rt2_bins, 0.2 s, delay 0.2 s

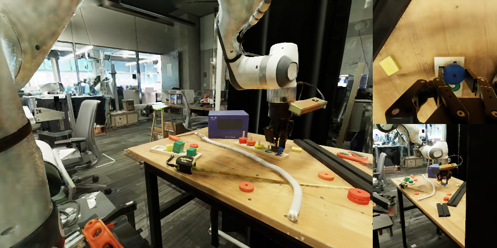R 710 -9 40, 8 0 -100, -98 18 -8, 36. Camera 53 -282 267, 63 75 -21, 76 -64 -2

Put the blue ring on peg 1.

0 128 128 128 128 128 128 190
